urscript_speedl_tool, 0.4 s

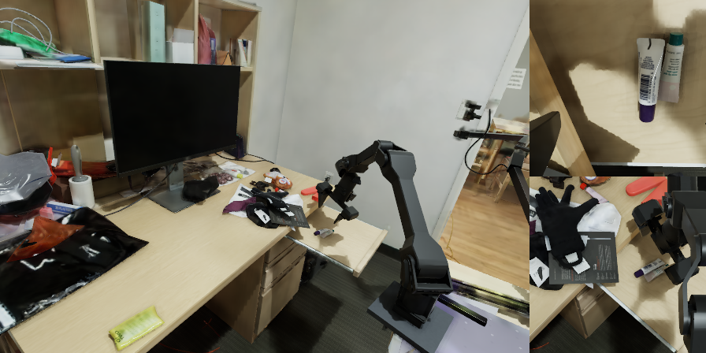R 313 572 971, -23 96 18, 57 28 -77, 86. Camera 591, 4 41 91, 99 -11 0

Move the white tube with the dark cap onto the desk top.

speedl(in_tool([-0.016, 0.008, 0.020, 0.00, 0.01, 0.01]), a=5)
rq_move(134)
